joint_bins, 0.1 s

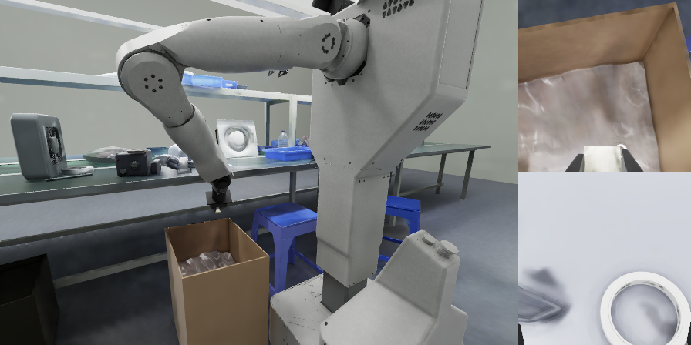R joints -108 -28 85 40 -97 -53 -12, 945 -254 595, 83 9 -54, 11 -99 0, 89. L joints 18 79 -72 -111 80 6 -26, 388 384 -145, 57 -8 -82, -16 -99 -1, 19. Camera -498 652 206, 86 -47 -20, -48 -88 0

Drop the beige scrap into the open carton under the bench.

128 128 128 128 128 128 128 254 127 126 127 130 128 128 129 18
